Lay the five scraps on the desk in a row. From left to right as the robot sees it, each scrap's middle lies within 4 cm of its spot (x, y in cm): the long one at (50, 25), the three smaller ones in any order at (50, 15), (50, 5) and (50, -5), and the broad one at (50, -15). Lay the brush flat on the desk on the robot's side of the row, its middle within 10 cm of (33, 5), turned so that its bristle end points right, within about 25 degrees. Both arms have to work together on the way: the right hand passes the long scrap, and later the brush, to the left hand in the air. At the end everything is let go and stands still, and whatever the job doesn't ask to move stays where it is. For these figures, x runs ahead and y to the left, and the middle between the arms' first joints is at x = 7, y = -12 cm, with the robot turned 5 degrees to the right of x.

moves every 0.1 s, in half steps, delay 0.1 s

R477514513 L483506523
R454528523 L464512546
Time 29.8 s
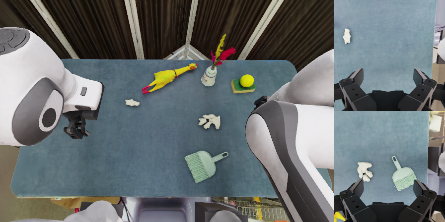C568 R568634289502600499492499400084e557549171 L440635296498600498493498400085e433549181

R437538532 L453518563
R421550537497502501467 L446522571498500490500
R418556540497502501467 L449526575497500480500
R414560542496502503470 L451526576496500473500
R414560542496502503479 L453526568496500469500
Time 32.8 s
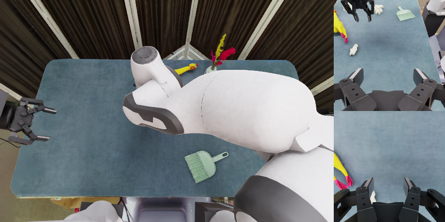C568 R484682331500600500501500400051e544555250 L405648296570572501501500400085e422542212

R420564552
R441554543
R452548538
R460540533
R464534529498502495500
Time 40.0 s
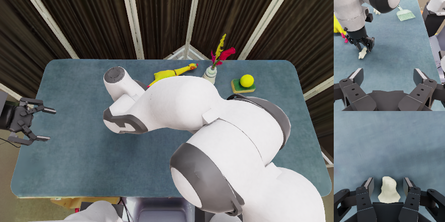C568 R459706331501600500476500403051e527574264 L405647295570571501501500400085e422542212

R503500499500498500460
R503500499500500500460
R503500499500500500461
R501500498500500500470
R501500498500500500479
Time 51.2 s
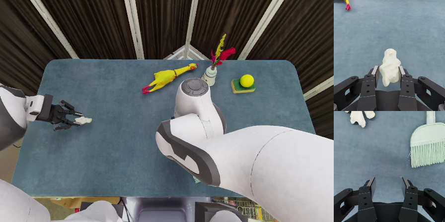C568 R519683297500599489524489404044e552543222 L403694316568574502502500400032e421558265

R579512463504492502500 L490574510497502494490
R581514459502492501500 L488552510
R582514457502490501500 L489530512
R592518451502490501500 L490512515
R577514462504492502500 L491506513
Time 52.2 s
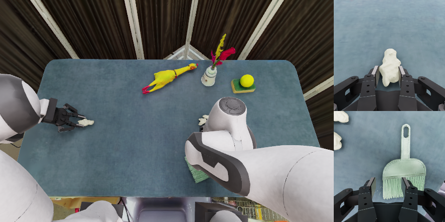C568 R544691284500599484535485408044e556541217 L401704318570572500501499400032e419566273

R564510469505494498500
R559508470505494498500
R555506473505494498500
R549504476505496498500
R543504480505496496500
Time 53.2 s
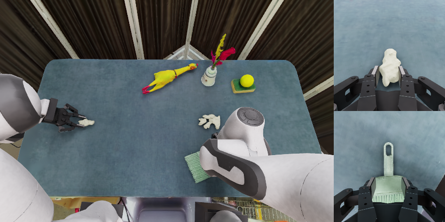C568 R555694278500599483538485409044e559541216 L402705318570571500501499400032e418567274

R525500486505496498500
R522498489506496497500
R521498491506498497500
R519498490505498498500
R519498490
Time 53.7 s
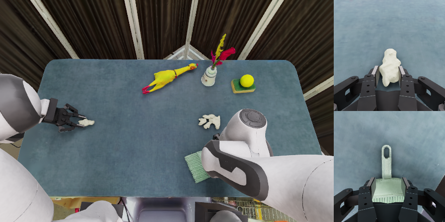C568 R557695277500599484538485409044e559541215 L402705318570571500501499400032e418567274

R516496491
R511496492
R505496496
hold
hold
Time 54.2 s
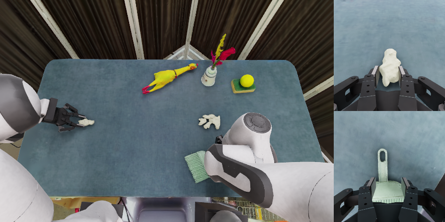C568 R559694276500599486539487409044e559541213 L402704318570571500501499400032e418567274

hold
R499502502
R499504502
R499504502
R499504502
R499504502
R499504502
R499504502
R499504502
R499502502
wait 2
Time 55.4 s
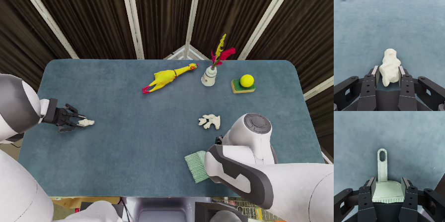C568 R559694275501599486539487409044e559541212 L402704318570571500501499400032e419566273

R498500504
R498500504
hold
hold
hold
hold
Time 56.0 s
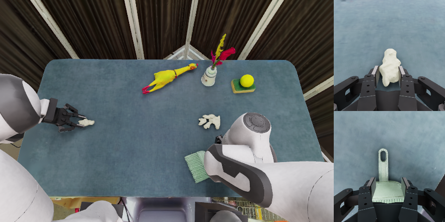C568 R559694276501599486539487409044e559541214 L402704318570571500501499400032e419566273

hold
R499530502501500498500 L497500501500500500526
R497560505501498498500 L497500501500500500526
R496584503501496498500 L497498501500500500526
R496580498 L497498501500500500518
R497558496 L496496500500500500509
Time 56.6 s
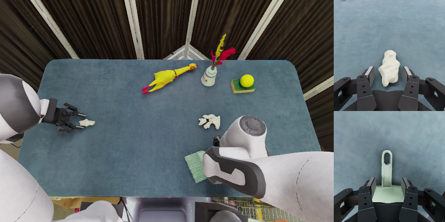C568 R559700277501599488541489410044e559542221 L402704317570571500501499400054e419566273

R497532501 L493494501
R499512506 L490476502
R501502507 L488462501
R502500505 L487454500
R502500505 L489452499
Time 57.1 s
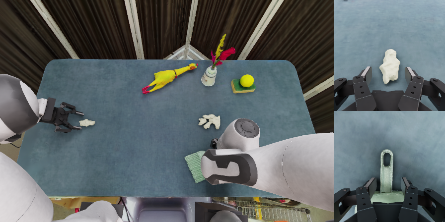C568 R558706276501599486542487410044e560544231 L400703318569572501501500400058e419566273

R502500505 L495456497
R503500504 L498464495
L499470493
L499472493
L499474493
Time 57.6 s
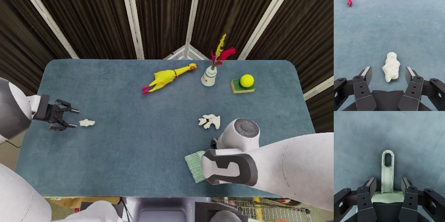C568 R558706277502599487541487410044e560544231 L398696318569572502501501400058e419562269

L499474493
L501478494
L501484494
L504488493
L504492493
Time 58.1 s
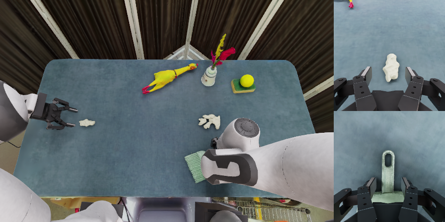C568 R558706277502599487541488410044e560544231 L397693318569572502501501400058e419561267

L504492493
L504492493
L502492496
L501494498
hold
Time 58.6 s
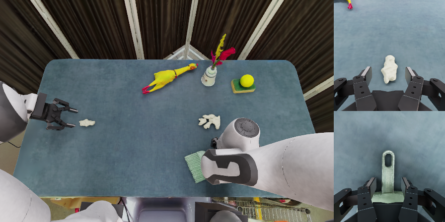C568 R558706277502599487541488410044e560544231 L398693318570572500501499400058e419561267

hold
hold
hold
hold
R501500498499500502460
R501500498499500502460
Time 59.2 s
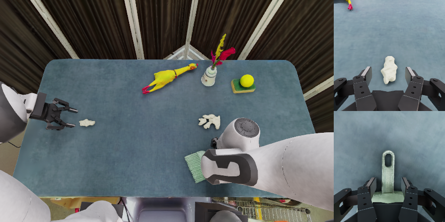C568 R558706277502599487541488410043e560544231 L398692317570572500501499400058e419560267

R501502498499500502460
R500502491497500501468
R502502488497500501477
R500502487497500501479
R499502486497500501479
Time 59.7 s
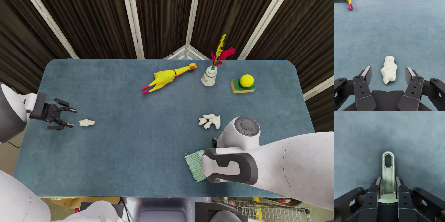C568 R558706279502599488541489409021e560544231 L398692317570572500501499400058e419560267

R499502486497498501479
R499502486
R499502486
R499502486
R499502486
R499502486
R499502486
R499502486
R499502486
R499502486
R499502486
R499502486
R499502486
R498472487
R496442486
R496420486
R481398501503496499490
R468386510507492499490
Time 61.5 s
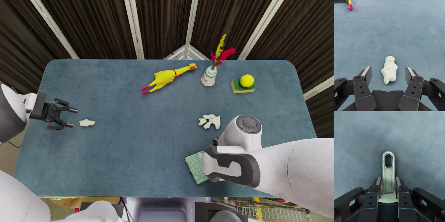C568 R559702277501599485541486410021e559543225 L398692318570571500501499400058e418560267

R455384512507490499490
R432402516510484498490
R415424523510482498490
R402440527510480498490
R423458518505486498490
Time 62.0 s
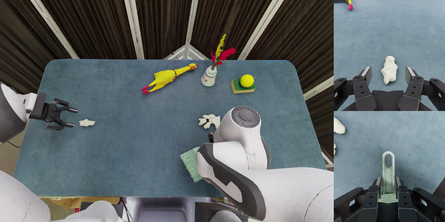C568 R550688281504599490548489413021e557541207 L398692318570571500501499400058e418560267

R421468521504488500490
R419474525504486500490
R406476532505484498490
R421482526504490500490
R415486527504488500490
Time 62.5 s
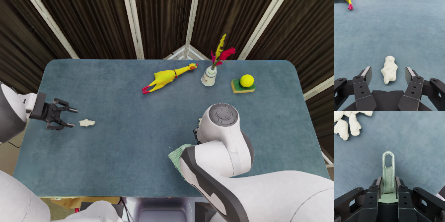C568 R537684285506600495558492419021e555541206 L398692318570571500501499400058e418560267

R411488532504486500490
R401486538507484499490
R419488534507488499490
R417490537507486499490
R414490538509486500490
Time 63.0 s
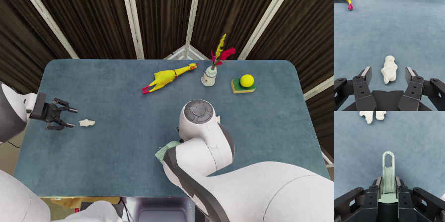C568 R523683289507600498565494425021e553541211 L398692318570572500501499400058e418561267

R402488543510484498490
R418490535509488500490
R415490536509486500490
R411490539509484500490
R402488543511482501490
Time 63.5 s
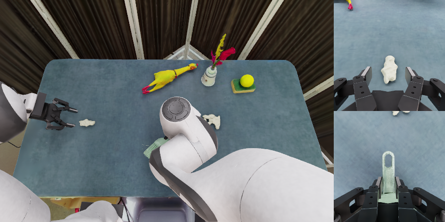C568 R511682293507600502572496431021e550542217 L398692318570572500501499400058e418561267

R418488535508488502490
R413488535508488502490
R410488538509486500490
R400486542511482501490
R417488533509488500490
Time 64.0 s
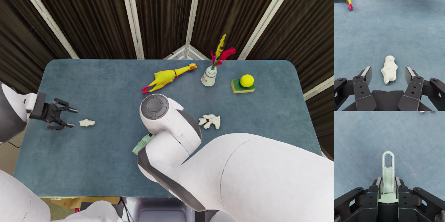C568 R498682299507600507579499439021e548543224 L398692318570572500501499400058e418561267

R414488534508490502490
R410488536506492501490
R401486540506494501490
R419486534504496500490
R445488523501458494490
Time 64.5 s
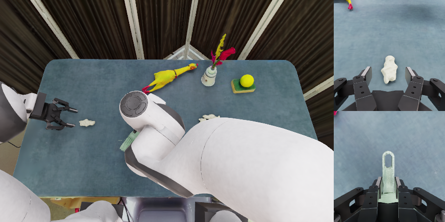C568 R482681304504599512584503446021e545546232 L398692318570572500501499400058e418561267

R472490514499418486490
R488488510499388481490
R494484511497374480490
R499482511497378480490 L526488494
R498482512499384481490 L554478488
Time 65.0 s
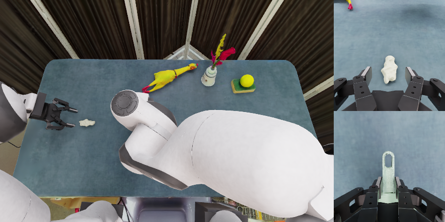C568 R477682305503599512600497499021e544548236 L398692318570571500501499400058e419560266

R498482512500400484490 L570470483
R497484510499408486490 L588460479501498498500
R497484510499410486490 L595454476
R497484510500408484490 L596452472501494503500
R497484510500434487490 L571464477500492504500
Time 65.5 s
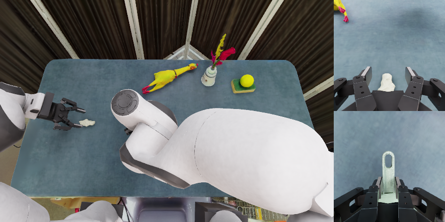C568 R477682305502599512580491559021e544548237 L410688316573569498498499400058e422556262

R498484508500434487490 L571464477500492504500
R500484509499426486490 L575464474500492504500
R499484511499416486490 L587462474500492504500
R499484511499438488490 L569470478502492505500
R499484511499436488490 L573466478502492505500
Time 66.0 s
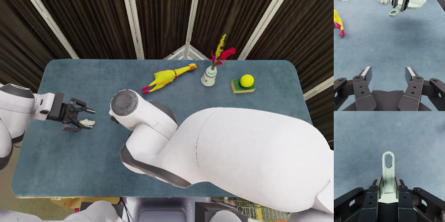C568 R477682305502599512545489589021e545548237 L423682313573568498498499400058e425550252

R499486511499428486490 L576464477500492504500
R500486509500416484490 L587460476501492503500
R499486511500438487490 L568470479501492503500
R500486509500462491490 L572468480503492504500
R500486509501482494490 L575468479503490504500
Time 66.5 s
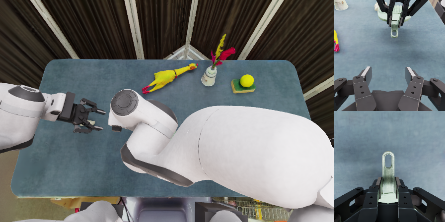C568 R477682305502599512504488599021e546548238 L436676310574567497497499400058e427545241

R500484509501490494490 L587464476501490503500
R500484509501494494490 L569472480501490503500
R498484508501496494490 L575486483501490503500
R498486508 L579500483503488504500
R499490506 L585508484501490503500
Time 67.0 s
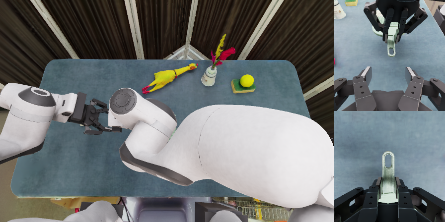C568 R477681305503599511499489599021e546548238 L447672307574567497497499400058e429543233

R503496504 L568510484500490504500
L554518488500492504500
L541524495500490504500
L536528496500490504500
L530532495500492504500
